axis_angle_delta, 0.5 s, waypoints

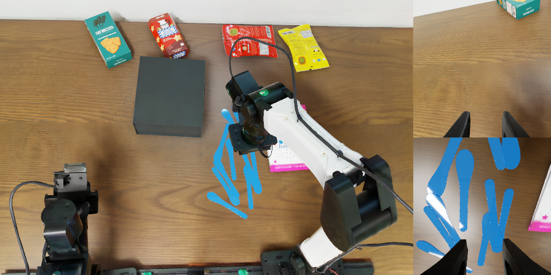R 288 -144 100, -3 -2 -100, 10 -99 1, 28. L 247 270 141, 90 14 -42, 3 -97 -25, 25. Camera 31 45 924, 33 -10 -94, -11 -99 7

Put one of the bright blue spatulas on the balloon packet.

right position: 1.2 2.7 -2.2; rotation: 0.03 -0.16 -0.99 6.3
left position: -0.8 2.2 -0.1; rotation: -0.98 0.06 0.19 10.9; gripper: 2.5
